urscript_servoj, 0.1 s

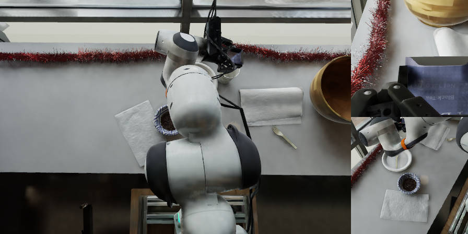R joints 10 34 -6 -97 -68 100 -48, 645 -178 204, -3 -94 -34, -100 3 0, 63. Camera 265 83 940, 19 0 -98, -1 -100 0
servoj([0.1725, 0.5895, -0.0969, -1.6939, -1.1875, 1.7415, -0.8453])
rq_move(72)

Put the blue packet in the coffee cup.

servoj([0.1719, 0.6051, -0.0977, -1.6939, -1.1876, 1.7491, -0.8313])
rq_move(74)
